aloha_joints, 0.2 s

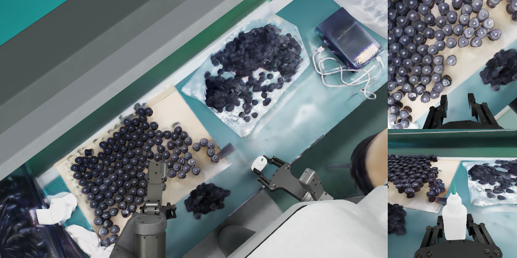R joints -29 49 -66 -94 6 -45 -58, 165 -179 56, 95 22 -24, 22 -98 -4, 37. L joints -32 52 68 -129 -110 56 66, 256 108 100, 20 -17 -97, -65 -76 0, 35. Camera 193 45 1054, 17 -14 -98, -64 -77 0
[-0.553, 0.907, 1.195, -2.255, -1.917, 0.974, 1.152, 0.48, -0.506, 0.859, -1.154, -1.645, 0.101, -0.793, -1.005, 0.51]

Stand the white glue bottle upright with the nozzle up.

[-0.553, 0.907, 1.195, -2.255, -1.917, 0.974, 1.152, 0.46, -0.504, 0.789, -1.127, -1.515, -0.025, -0.862, -1.056, 0.37]
